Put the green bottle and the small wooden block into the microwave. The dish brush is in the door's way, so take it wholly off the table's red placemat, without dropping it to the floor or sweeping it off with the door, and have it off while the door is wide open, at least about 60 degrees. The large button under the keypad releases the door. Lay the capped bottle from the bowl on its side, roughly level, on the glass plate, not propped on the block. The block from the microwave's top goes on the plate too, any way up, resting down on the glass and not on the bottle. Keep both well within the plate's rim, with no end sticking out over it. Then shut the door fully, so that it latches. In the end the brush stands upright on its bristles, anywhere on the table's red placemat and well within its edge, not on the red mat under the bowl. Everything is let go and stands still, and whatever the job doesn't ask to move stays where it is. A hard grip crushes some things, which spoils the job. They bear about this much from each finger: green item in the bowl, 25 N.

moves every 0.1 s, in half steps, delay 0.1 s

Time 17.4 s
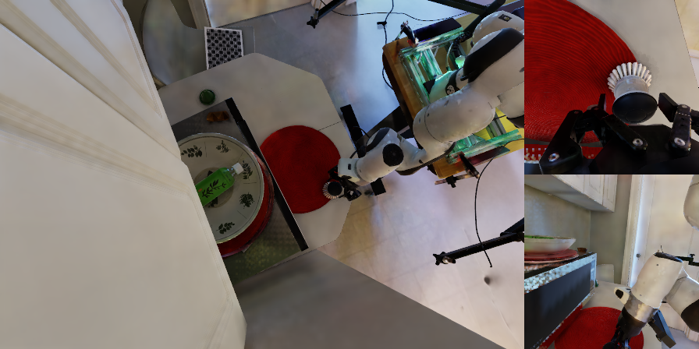C581 R574797280471594481556501417070e635644323

R503500502501500498477
R503500502501500498486
R503502502501500498488
R503502502501500498488
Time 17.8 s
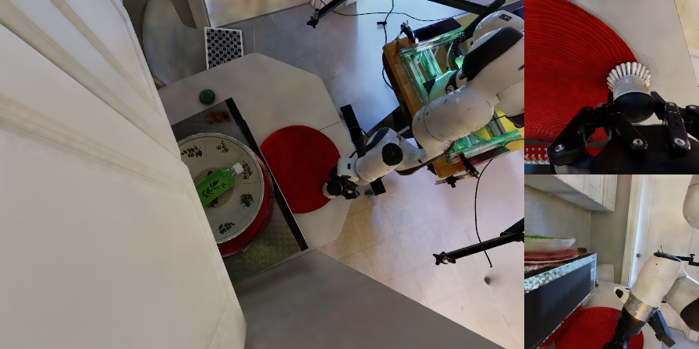C581 R574796280471594481555500417055e635644323

R503502502503500499488
R503500502
R503500502
R503500502
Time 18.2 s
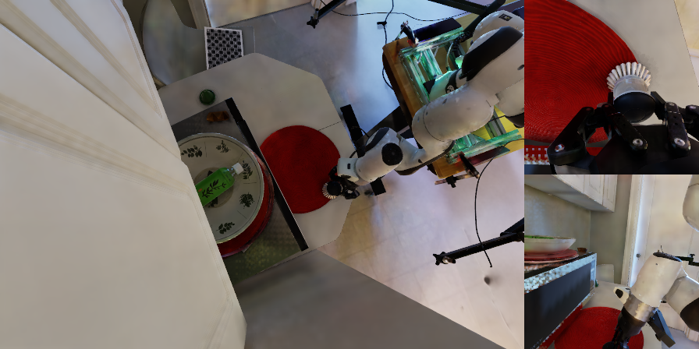C581 R574796280472594481555500417055e635644324

R503500502
R503484502
R503468502
R503454502
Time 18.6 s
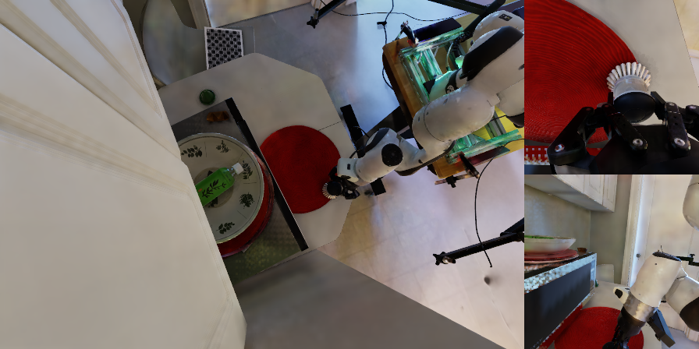C581 R574796280472594482555500417055e635644324

R502442501
R503450504
R504460505
R504474505
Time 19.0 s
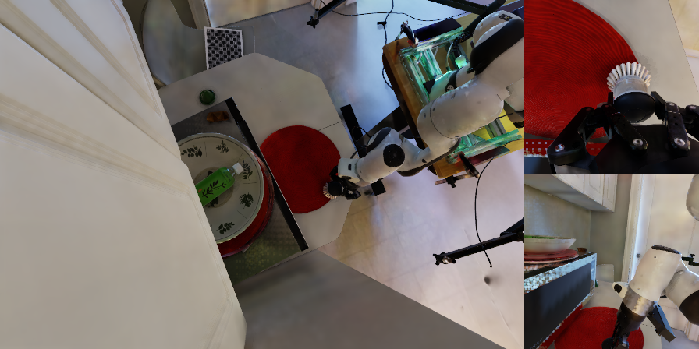C581 R574792280472595483555501416055e637641325

R504480505
R503484502
R502484501
R500484500
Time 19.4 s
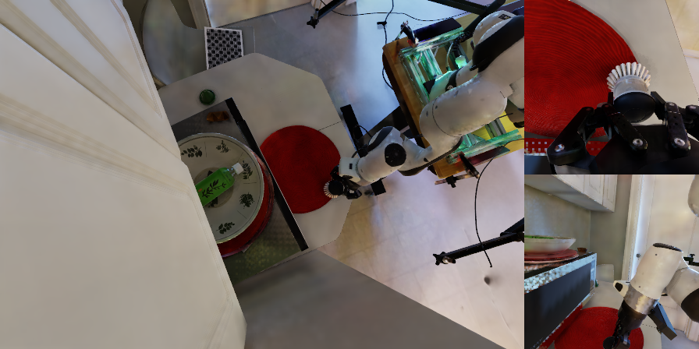C581 R574791281473595483555501416055e638639326

R500488500
R500492500
hold
hold
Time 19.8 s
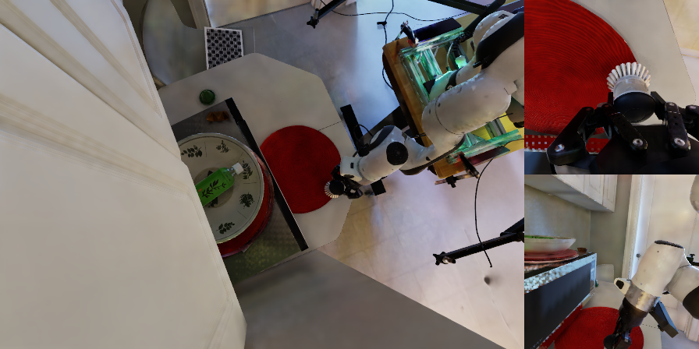C581 R575789281472594482555501417055e639638327

hold
hold
hold
hold
hold
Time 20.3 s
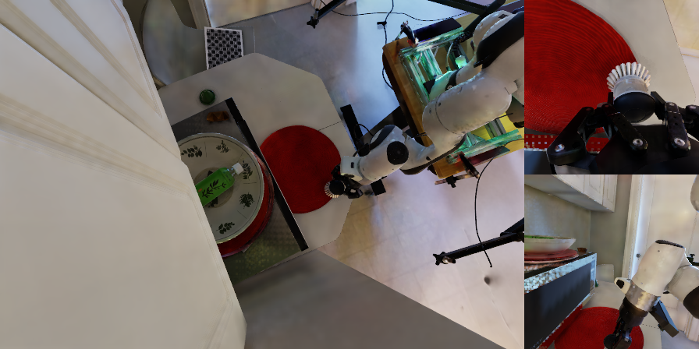C581 R575789281472594482555501417055e639638327

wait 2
R498504499
R482492520
R465478542
R438474578498506499490
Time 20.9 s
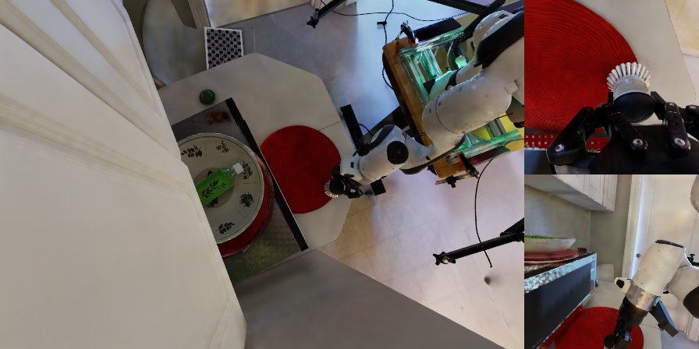C581 R574788281472594482556501417055e638638328

R415470606498512499490
R404476623498516499490
R401482628499518497490
R404490623499520497490
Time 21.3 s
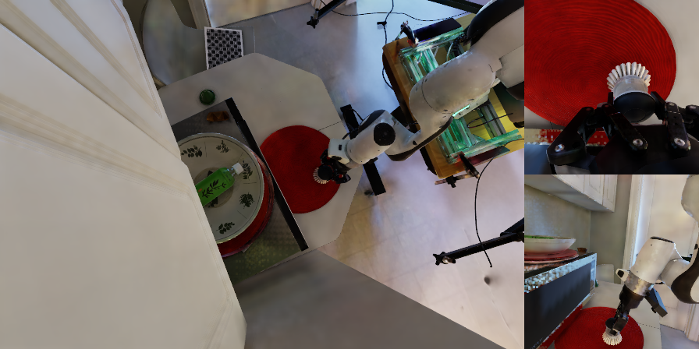C581 R562786297470594483550501414055e632637338

R402494617499520497490
R399498615500520496490
R397502614500520496490
R392506614500520496490
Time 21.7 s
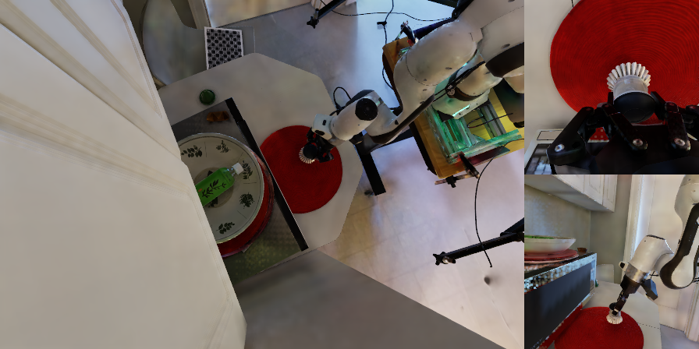C581 R547785318468594487541501409055e626637351

R391510613499520497490
R391512613499520497490
R388514614497520496490
R388514614497522496490
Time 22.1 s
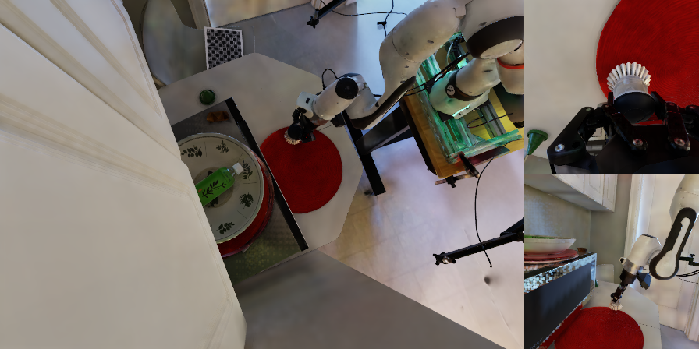C581 R533785337466594491531502405055e621640363

R385512614497522496490
R385512614497522496490
R384514614496522495490
R384514614495524497490
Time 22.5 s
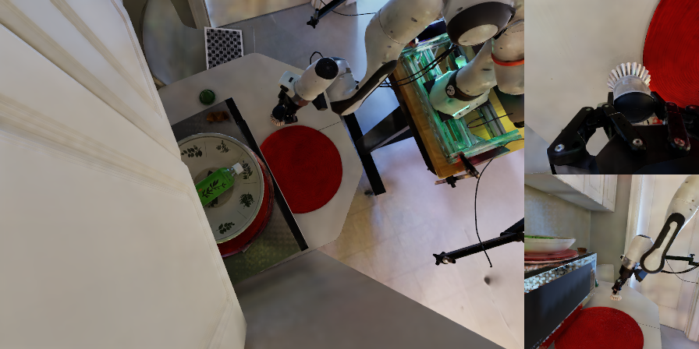C581 R518785357466594495521503402055e616645373

R382514613495524497490
R395528597495520497490
R407540581493516496490
R429556552493510496490
